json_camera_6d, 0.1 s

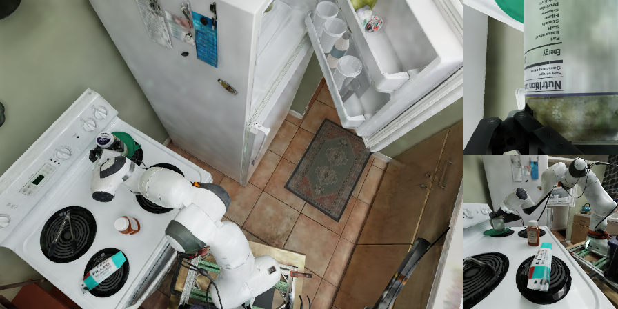R -568 -60 1113, -32 -62 72, -93 35 -12, 76. Camera 1159, 0 -35 -94
{"arm": {"position": [-0.568, -0.060, 1.113], "rotation": [0.175, 0.704, 0.689, -0.931, 0.346, -0.118], "gripper": 0.076}}

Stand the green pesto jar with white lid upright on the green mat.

{"arm": {"position": [-0.571, -0.058, 1.116], "rotation": [0.151, 0.695, 0.703, -0.938, 0.326, -0.121], "gripper": 0.042}}
